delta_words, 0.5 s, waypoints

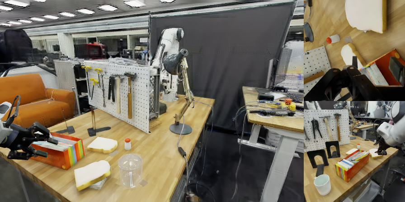R -376 341 477, 60 67 43, -63 73 -27, 54. Camera 486, 0 30 95, 100 -1 0

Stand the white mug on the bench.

R left 126 up 26 away 76 tipnear 4 cw 12 tipleft 13 open 8
